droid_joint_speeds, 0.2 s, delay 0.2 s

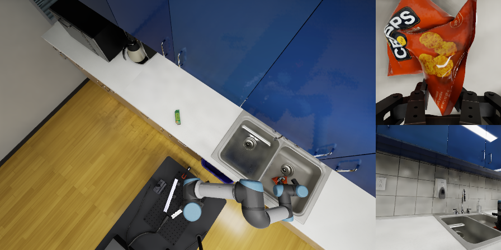R joints -233 -43 83 -130 -90 -28, 530 -489 -66, 0 0 -100, -42 -91 0, 23. Camera 160 161 1445, 22 16 -96, 60 -80 0

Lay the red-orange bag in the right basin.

[0.01, 0.01, -0.02, 0.02, -0.05, 0.02, 0.26]
